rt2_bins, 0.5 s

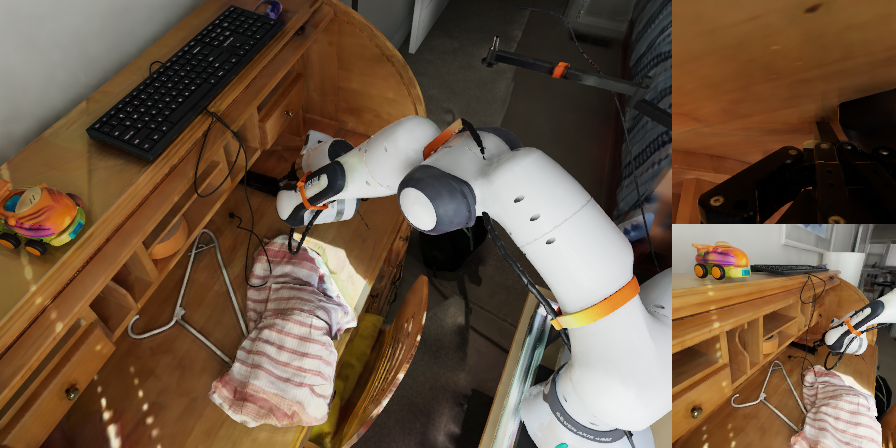R 777 -319 15, 62 -25 -75, 38 93 0, 0. Camera 236 414 963, 29 -54 -79, -88 -47 0

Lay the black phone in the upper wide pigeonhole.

0 126 135 129 127 128 131 255
